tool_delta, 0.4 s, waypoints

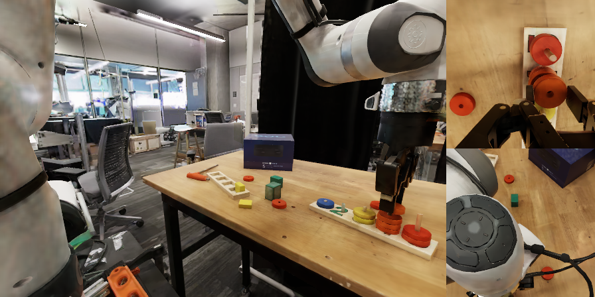R 313 185 351, -1 100 0, -81 -1 -58, 36. Camera 254, 0 21 98, 100 2 0

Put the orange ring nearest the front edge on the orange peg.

R497500503501500501464
